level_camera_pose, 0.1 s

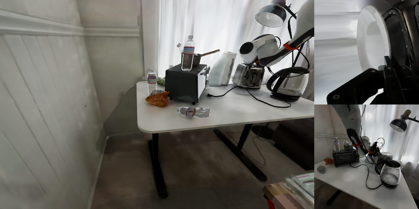R 751 175 1041, 66 37 65, -25 93 -27, 4. Camera 381, 0 46 89, 100 0 0
R688544510566537565475593473004

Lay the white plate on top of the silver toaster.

R686547513564537567474593473000
